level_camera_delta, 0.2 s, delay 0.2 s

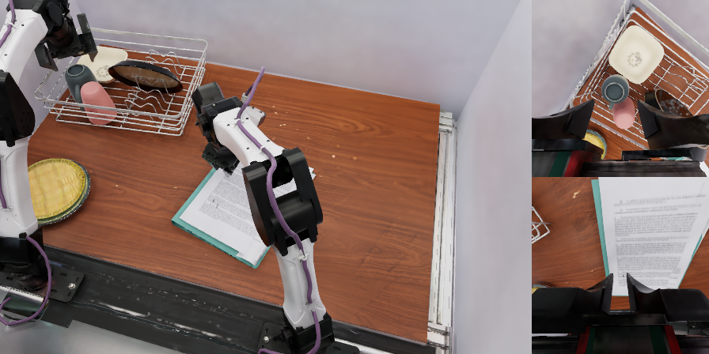R -99 845 624, 5 92 38, 85 16 -50, 26. L -504 771 917, -23 81 54, 92 1 38, 86. Camera 945, 0 82 58, 100 0 0

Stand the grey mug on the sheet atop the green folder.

R500500500500500500501 L496535507492501497501
